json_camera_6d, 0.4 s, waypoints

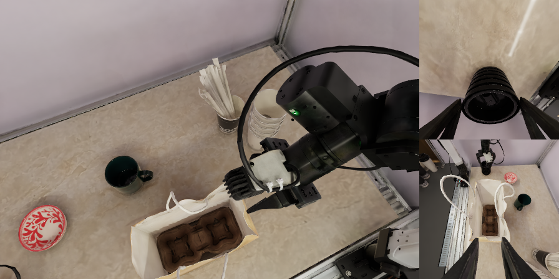R 62 90 422, -64 57 51, -40 -82 40, 38. L -446 421 542, 0 45 89, 63 69 -35, 94. Camera 762, 0 -44 -90
{"right": {"position": [0.062, 0.090, 0.422], "rotation": [-0.651, -0.055, -0.757, -0.401, -0.822, 0.404], "gripper": 0.038}, "left": {"position": [-0.446, 0.421, 0.542], "rotation": [0.776, -0.562, 0.286, 0.630, 0.693, -0.351], "gripper": 0.094}}

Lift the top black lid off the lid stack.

{"right": {"position": [0.062, 0.090, 0.422], "rotation": [-0.650, -0.055, -0.758, -0.402, -0.821, 0.405], "gripper": 0.038}, "left": {"position": [-0.455, 0.427, 0.539], "rotation": [0.783, -0.553, 0.283, 0.622, 0.696, -0.359], "gripper": 0.094}}
